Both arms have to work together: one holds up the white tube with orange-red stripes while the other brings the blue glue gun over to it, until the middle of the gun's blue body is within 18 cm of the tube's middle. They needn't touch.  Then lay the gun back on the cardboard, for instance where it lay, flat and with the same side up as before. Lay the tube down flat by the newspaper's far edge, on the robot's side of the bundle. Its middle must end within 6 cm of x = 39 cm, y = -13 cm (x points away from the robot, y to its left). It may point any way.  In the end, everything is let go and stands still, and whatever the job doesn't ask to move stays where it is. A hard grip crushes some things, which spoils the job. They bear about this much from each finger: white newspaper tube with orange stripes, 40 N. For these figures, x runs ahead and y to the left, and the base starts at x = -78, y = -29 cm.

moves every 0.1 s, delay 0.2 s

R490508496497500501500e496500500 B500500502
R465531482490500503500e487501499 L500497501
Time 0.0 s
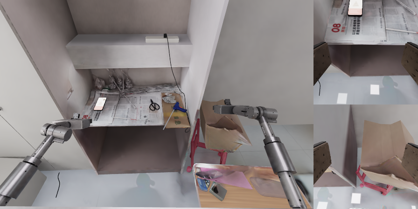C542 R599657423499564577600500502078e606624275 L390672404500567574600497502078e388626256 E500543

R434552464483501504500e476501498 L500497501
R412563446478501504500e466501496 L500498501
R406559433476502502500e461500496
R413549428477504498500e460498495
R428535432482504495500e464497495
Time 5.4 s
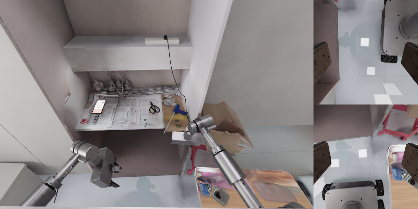C543 R540693375504594534599499490078e579624269 L451698329534594501504500400078e396627242 E500543

B518507497
B518507496
B517507496
B517506496
B517506496
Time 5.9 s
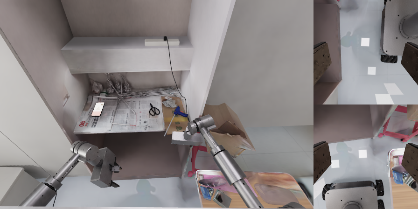C541 R542689375504594533599499489078e581620269 L454694330534594501503500400078e397623244 E500543

B517506496
B517507496
B517507496
B517507496
B518507497
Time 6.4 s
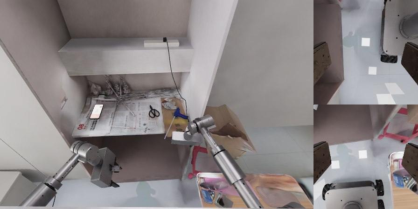C542 R538696373504594533599499489078e577628267 L450702329534594501503500400078e394631242 E500543

B518507497
B518507496
B517507496
B517506496
B517506496
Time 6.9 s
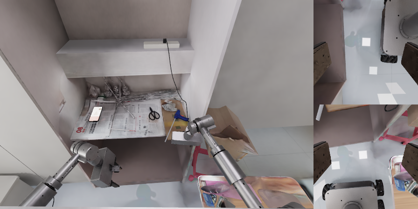C543 R537692371504594534600499490078e577623265 L449697325534594501505500400078e394626238 E500543

B517506496
B517507496
B517507496
B517507497
B518507497
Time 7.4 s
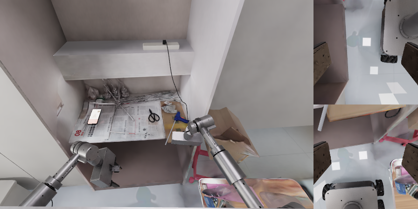C543 R540696371504594534600499490078e580627266 L452701326534594501505500400078e397630239 E500543

B518507496
B518507496
B517506496
B517506496
B517506496
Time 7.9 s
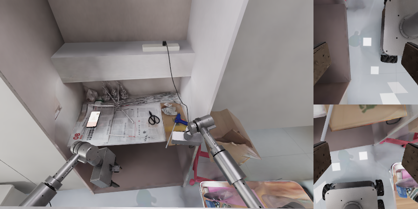C542 R543694377504594533599499489078e582626270 L455700332534594501503500400078e398629245 E500543

B517507496
B517507496
B517507496
B517507497
B517507497
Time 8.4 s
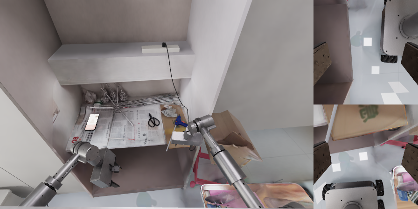C543 R540695375504594534599499490078e580626269 L452701329534594501504500400078e397629243 E500543

B518507496
B518507496
B518506496
B517506496
B517506496
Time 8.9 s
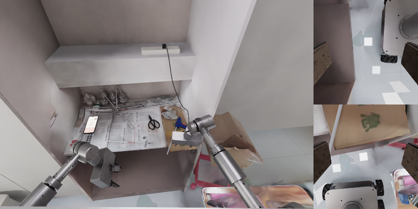C543 R540694374504594534599499490078e580625268 L452699329534594501504500400078e397628242 E500543

B517507496
B517507497
B517507496
B517507497
B517507496
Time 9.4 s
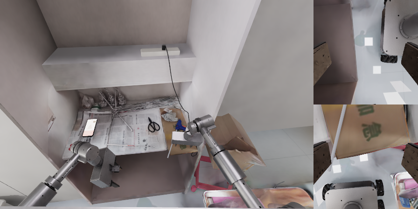C543 R538695374504594534599499490078e578626268 L450700328534594501504500400078e395629241 E500543

B517507496
B517507496
B517506496
B518506496
B518506496
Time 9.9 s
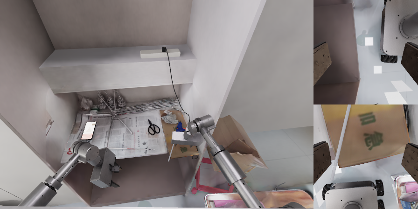C543 R541695373504594533599499489078e580626267 L452701329534594501503500400078e396629242 E500543

B518507496
B517507496
B517507497
B517507497
B517507496
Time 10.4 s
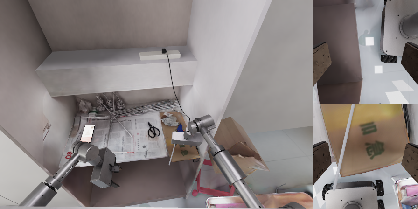C543 R540693370504594534599499490078e580625264 L452699325534594501504500400078e397628238 E500543

B517507496
B517507496
B517507496
B517506496
B517506496
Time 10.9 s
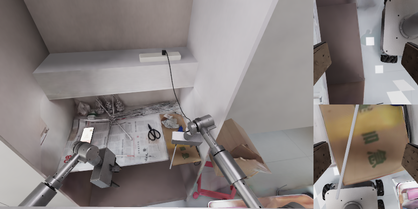C542 R544696370504594534599499489078e583627264 L456701324534594501504500400078e400630238 E500543

B517506497
B517507496
B517507496
B518507496
B518507496
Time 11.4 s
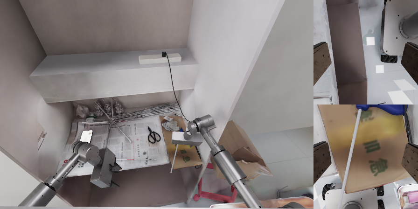C543 R541696376504594534599499490078e581627270 L453701331534594501504500400078e397630244 E500543

B518507496
B517507497
B517507497
B517507496
B517507496
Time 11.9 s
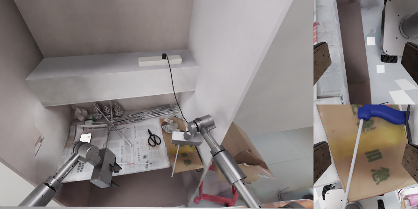C543 R540692372504594534599499490078e579623266 L452697327534594501504500400078e396626240 E500543

B517506496
B517506496
B517506496
B517507496
B517507496
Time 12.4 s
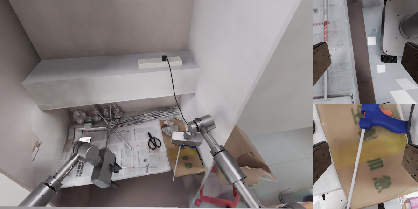C542 R541694377504594534599499490078e581625271 L453699331534594501504500400078e397628244 E500543

B517507496
B517507497
B517507497
B517507496
B518507496
